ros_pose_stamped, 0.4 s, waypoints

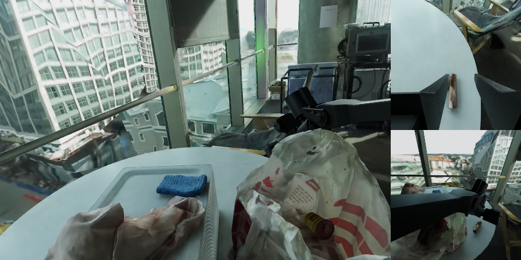R 594 -177 127, 65 -31 -70, -27 -95 17, 40. Camera 184 410 481, 79 -50 -35, -57 -82 -12
pose: {position: {x: 0.5942, y: -0.1772, z: 0.1266}, orientation: {x: 0.917, y: -0.094, z: 0.365, w: 0.130}}
gripper: {position: 0.0404}

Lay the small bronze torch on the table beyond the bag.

pose: {position: {x: 0.5862, y: -0.1749, z: 0.1508}, orientation: {x: 0.913, y: -0.102, z: 0.378, w: 0.114}}
gripper: {position: 0.0406}
